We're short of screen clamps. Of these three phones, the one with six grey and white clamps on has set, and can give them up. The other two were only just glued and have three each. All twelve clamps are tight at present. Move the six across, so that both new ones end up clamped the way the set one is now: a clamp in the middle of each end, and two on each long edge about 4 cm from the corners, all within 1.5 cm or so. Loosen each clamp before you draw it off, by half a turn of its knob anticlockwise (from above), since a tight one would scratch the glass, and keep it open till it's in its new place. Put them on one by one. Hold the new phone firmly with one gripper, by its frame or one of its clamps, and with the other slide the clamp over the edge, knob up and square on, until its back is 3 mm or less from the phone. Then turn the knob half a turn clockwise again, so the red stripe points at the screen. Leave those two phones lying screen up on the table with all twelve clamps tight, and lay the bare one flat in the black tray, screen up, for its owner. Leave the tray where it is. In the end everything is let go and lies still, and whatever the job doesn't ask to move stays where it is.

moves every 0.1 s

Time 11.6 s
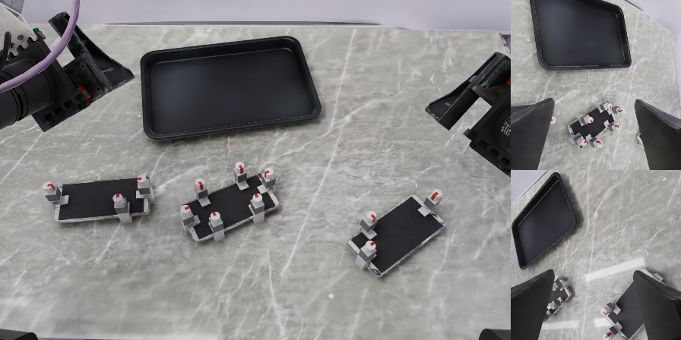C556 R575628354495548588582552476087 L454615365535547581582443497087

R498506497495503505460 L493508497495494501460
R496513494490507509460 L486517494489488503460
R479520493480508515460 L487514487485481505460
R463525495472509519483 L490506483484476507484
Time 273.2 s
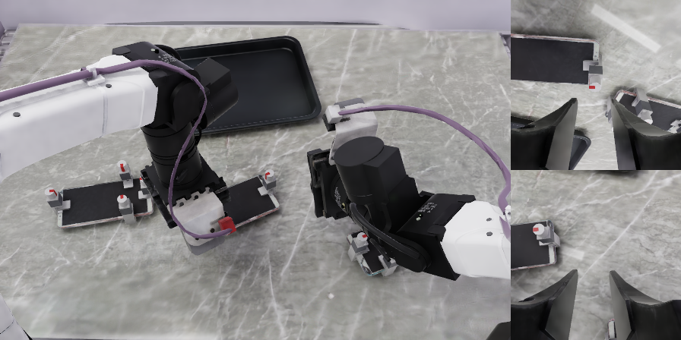C556 R534657350475548584595496530036 L479655337506599491412501452036

R499498500
R499498500
R499498500
R499498500
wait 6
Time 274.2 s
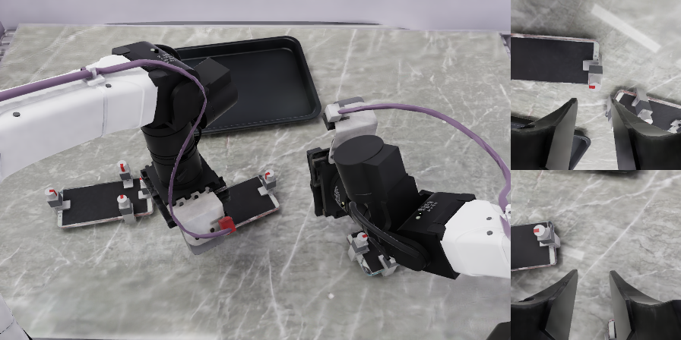C556 R534657350476548584595496530036 L479655337506599491412501452036

hold
L502506504502500499500
L504511507503500498500
L502519505
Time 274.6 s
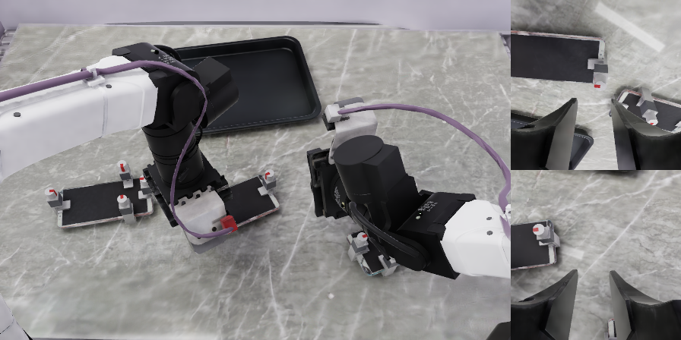C556 R534657350476549584595496530036 L480655339508599494412504452036

L498525500500500500500
L496524496498500502500
L496520496497500502500
L497513497
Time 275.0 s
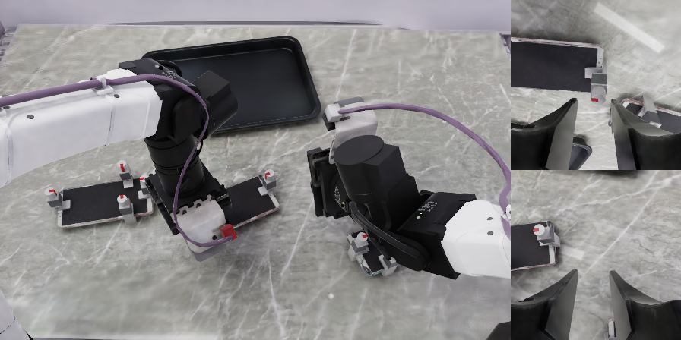C556 R534657350476549584595496530036 L480661339508599493412503452036

L497509497
L497506497
L498505496
L497505496
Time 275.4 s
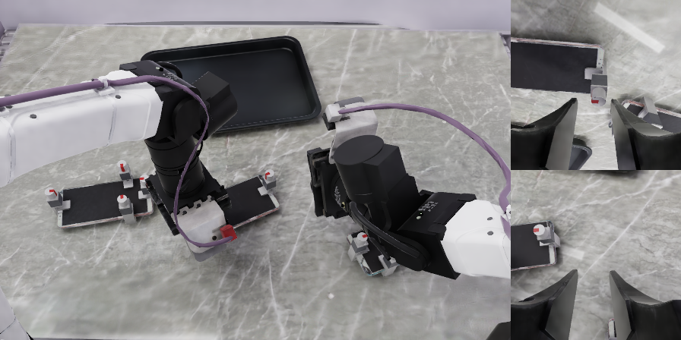C556 R534657350476549584595496530036 L480662339508599493413503452036

L498505496
L498504497
L499502498
hold
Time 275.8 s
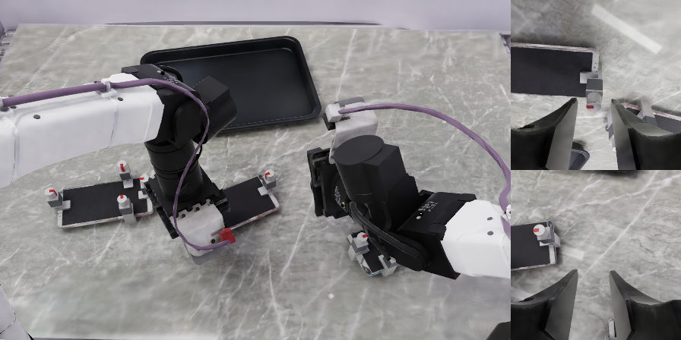C556 R534657350476549584595497530036 L479663338506599491412501452036

hold
hold
L502499501500500501472
L504499502499500503472
L505501504500495502480
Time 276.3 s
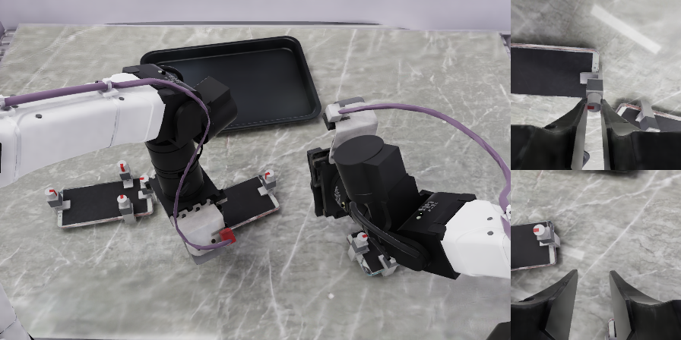C556 R534657350476549584595497530036 L479663338506599491412501452014

L506502506501490501495
L504506505501475501495
L503511505501463502495
L503510506502445502504
